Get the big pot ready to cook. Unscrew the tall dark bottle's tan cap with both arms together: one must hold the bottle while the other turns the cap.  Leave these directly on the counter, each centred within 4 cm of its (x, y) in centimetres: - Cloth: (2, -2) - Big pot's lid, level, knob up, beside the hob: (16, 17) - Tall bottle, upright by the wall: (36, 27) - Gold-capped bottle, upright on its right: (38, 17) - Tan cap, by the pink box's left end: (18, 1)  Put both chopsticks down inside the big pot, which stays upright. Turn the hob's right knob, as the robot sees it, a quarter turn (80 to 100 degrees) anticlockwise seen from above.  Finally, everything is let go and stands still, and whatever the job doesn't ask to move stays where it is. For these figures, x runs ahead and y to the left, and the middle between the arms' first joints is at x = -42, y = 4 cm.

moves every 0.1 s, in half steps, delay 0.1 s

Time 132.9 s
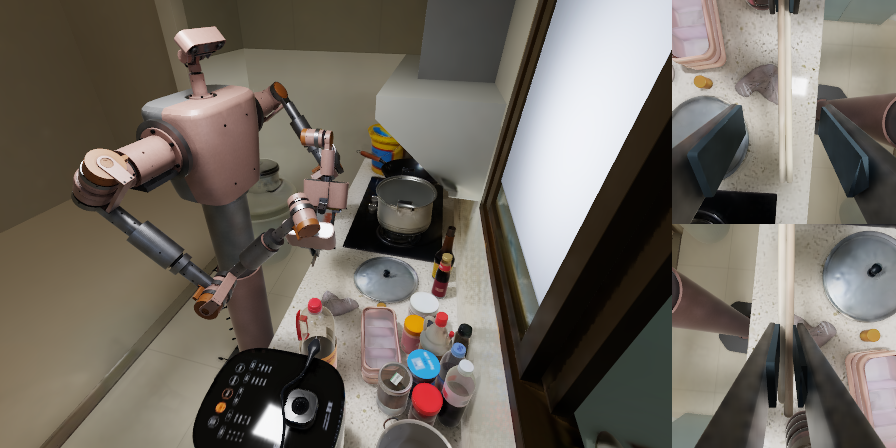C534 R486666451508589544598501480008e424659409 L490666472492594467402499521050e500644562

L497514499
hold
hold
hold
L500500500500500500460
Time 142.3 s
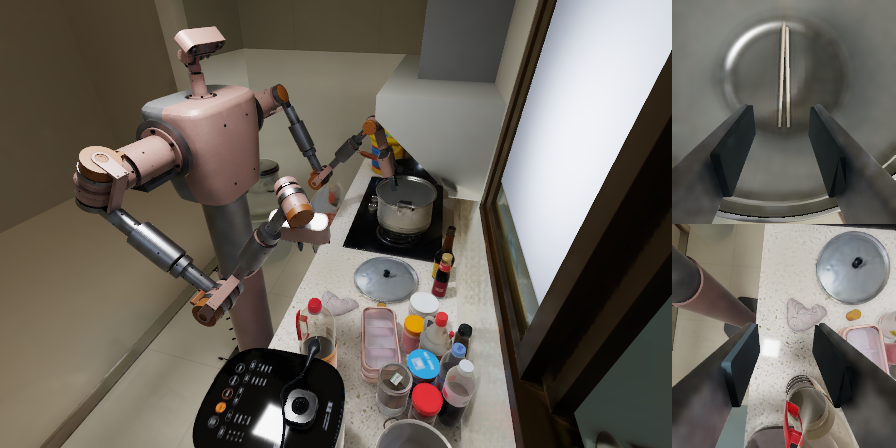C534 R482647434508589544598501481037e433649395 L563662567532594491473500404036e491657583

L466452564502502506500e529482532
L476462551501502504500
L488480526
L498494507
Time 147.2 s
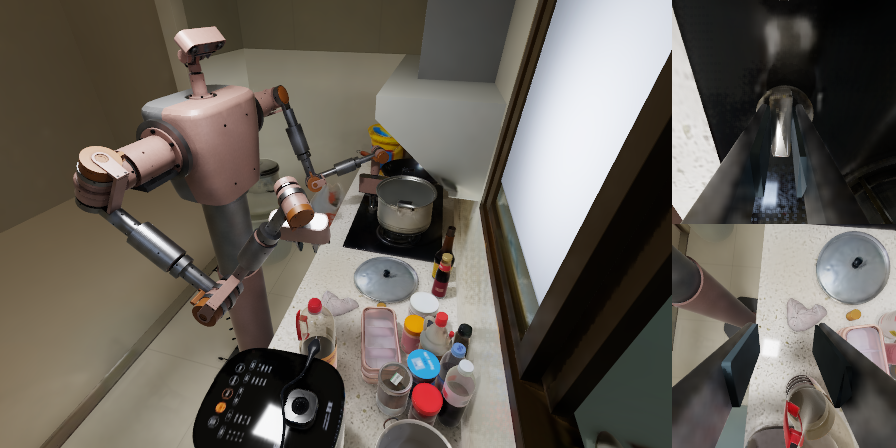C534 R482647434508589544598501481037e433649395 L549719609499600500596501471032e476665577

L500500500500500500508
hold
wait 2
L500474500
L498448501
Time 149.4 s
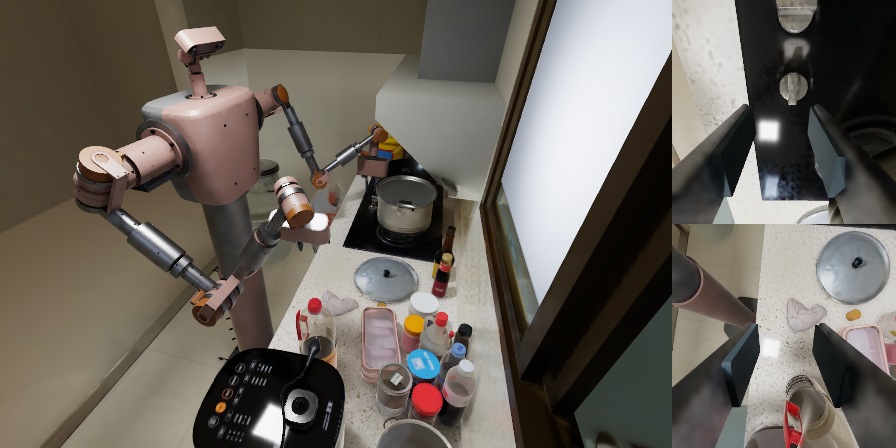C534 R482647434508589544598501481037e433649395 L545695610499600500596501471036e482662579

hold
hold
hold
hold
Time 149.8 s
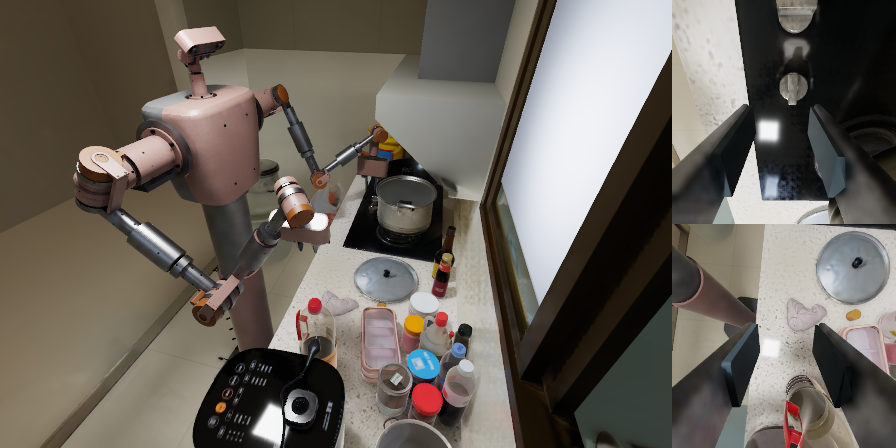C534 R482647434508589544598501481037e433649395 L545695610499600500596501471036e482662579

done
